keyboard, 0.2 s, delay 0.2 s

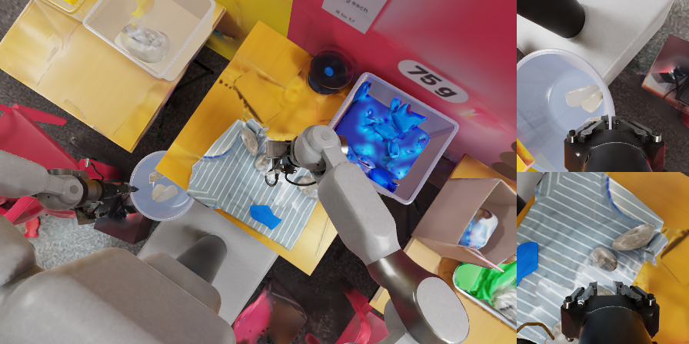R 58 928 95, -21 98 1, 1 0 100, 27. L -427 1054 8, 26 96 3, -96 26 -13, 4. Camera 972, 0 100 6, 100 0 0

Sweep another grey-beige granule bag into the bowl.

R> a8 f6 q1 x1 L> x4
